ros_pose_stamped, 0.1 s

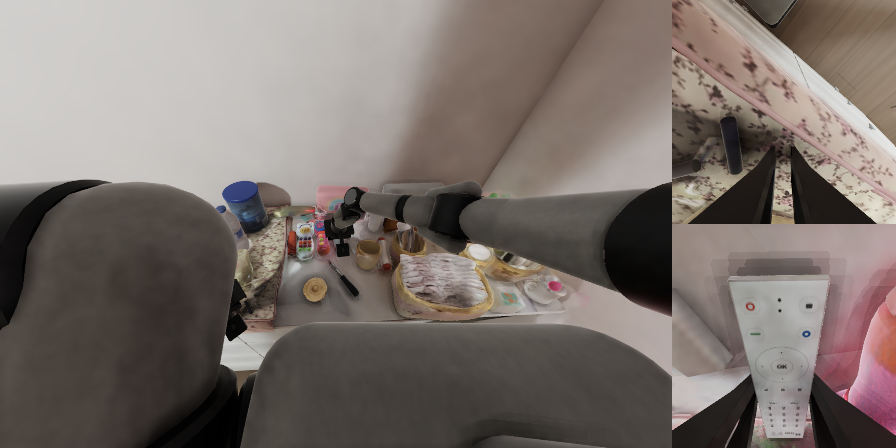R 564 52 14, 28 5 -96, -15 99 1, 37. L 274 346 25, 1 -1 -100, -66 75 -1, 11. Base. Camera 65 60 604, 70 0 -72, 0 -100 1
right_pose: {position: {x: 0.5643, y: 0.0524, z: 0.0137}, orientation: {x: -0.073, y: 0.987, z: 0.015, w: 0.141}}
right_gripper: {position: 0.0366}
left_pose: {position: {x: 0.2742, y: 0.3462, z: 0.0247}, orientation: {x: -0.356, y: 0.935, z: -0.004, w: 0.003}}
left_gripper: {position: 0.0112}
base: {forward: 0.0000, left: 0.0000, turn_left: 0.000}

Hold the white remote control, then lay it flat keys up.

right_gripper: {position: 0.0000}
left_pose: {position: {x: 0.2786, y: 0.3372, z: 0.0428}, orientation: {x: -0.352, y: 0.936, z: -0.010, w: 0.005}}
left_gripper: {position: 0.0259}
